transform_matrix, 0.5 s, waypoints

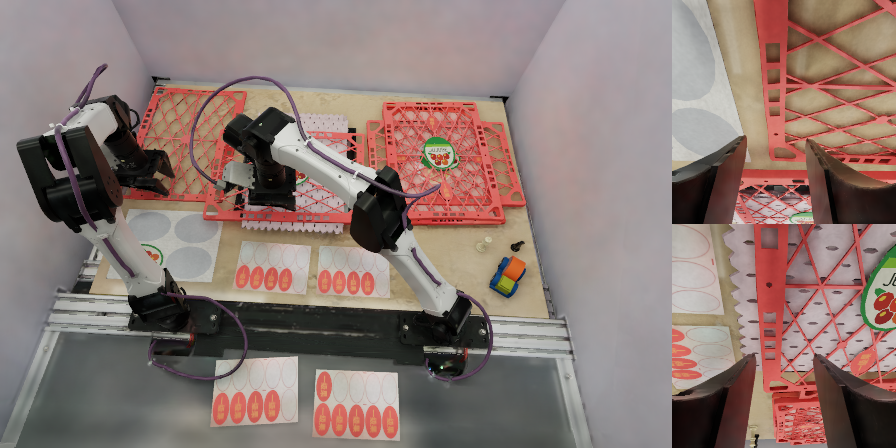R 270 64 119, 5 6 -100, 99 10 5, 47. L 327 397 63, 0 -1 -100, 100 0 0, 49. Camera -180 -47 867, 46 0 -89, 5 -100 2
right matrix: -0.103 0.994 0.047 0.270 0.993 0.100 0.059 0.064 0.054 0.053 -0.997 0.119; gripper: 0.047
left matrix: -0.004 1.000 -0.002 0.327 1.000 0.004 -0.007 0.397 -0.007 -0.002 -1.000 0.063; gripper: 0.049

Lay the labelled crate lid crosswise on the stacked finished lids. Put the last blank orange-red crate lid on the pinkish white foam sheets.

right matrix: -0.052 0.998 0.026 0.262 0.998 0.051 0.027 0.067 0.025 0.027 -0.999 0.102; gripper: 0.048
left gripper: 0.048
